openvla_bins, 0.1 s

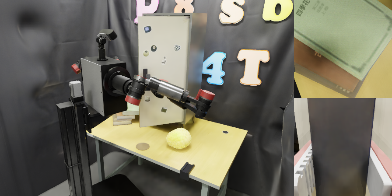R -13 -129 1479, -29 -39 88, 96 -9 27, 30. L -184 -80 1964, 26 82 51, 61 27 -75, 70. Camera 902, 0 -94 -34

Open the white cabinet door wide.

131 129 124 128 125 127 67 128 128 128 128 128 128 255
